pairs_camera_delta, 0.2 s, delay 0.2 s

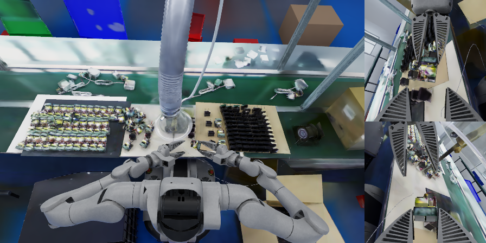R 109 145 1276, -74 -25 62, 14 -97 -22, 43. L 1 147 1253, 70 -22 68, 0 95 31, 63. Camera 1245, 2 -54 -84

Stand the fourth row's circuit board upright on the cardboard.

R: position x=+30 y=-47 z=+34 rotation rx=-10.3 ry=-1.6 rz=+15.2 grip=-6 | L: position x=-44 y=+23 z=-11 rotation rx=-8.0 ry=+0.4 rz=-9.3 grip=+14
